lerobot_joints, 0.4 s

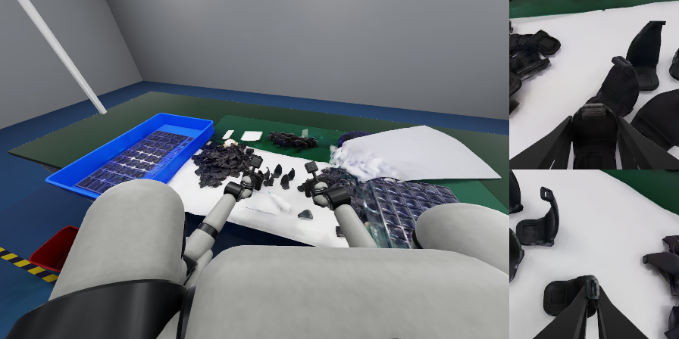R joints 18 24 -8 -131 -2 54 -1, 526 -187 51, 78 2 -63, 21 -95 24, 8. L joints 4 18 -21 -104 7 29 -9, 584 44 28, 75 -44 -50, -51 -86 0, 40. Torso joints 673. Base. Camera 64 62 595, 71 1 -70, 2 -100 0
{"right_j1.pos": 18.2, "right_j2.pos": 23.5, "right_j3.pos": -8.5, "right_j4.pos": -130.6, "right_j5.pos": -1.6, "right_j6.pos": 53.7, "right_j7.pos": -0.6, "right_grip.pos": 9, "left_j1.pos": 4.2, "left_j2.pos": 17.7, "left_j3.pos": -21.1, "left_j4.pos": -104.1, "left_j5.pos": 6.6, "left_j6.pos": 29.2, "left_j7.pos": -9.1, "left_grip.pos": 44, "t1.pos": 672.9, "forward.pos": 0.0, "left.pos": 0.0, "turn_left.pos": 0.0}

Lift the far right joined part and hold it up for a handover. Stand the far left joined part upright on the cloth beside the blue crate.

{"right_j1.pos": 16.8, "right_j2.pos": 24.2, "right_j3.pos": -9.2, "right_j4.pos": -135.5, "right_j5.pos": -1.3, "right_j6.pos": 59.6, "right_j7.pos": -0.8, "right_grip.pos": 0, "left_j1.pos": 2.7, "left_j2.pos": 18.6, "left_j3.pos": -20.3, "left_j4.pos": -107.8, "left_j5.pos": 8.9, "left_j6.pos": 35.7, "left_j7.pos": -9.8, "left_grip.pos": 0, "t1.pos": 672.9, "forward.pos": -0.1, "left.pos": 0.1, "turn_left.pos": 0.0}
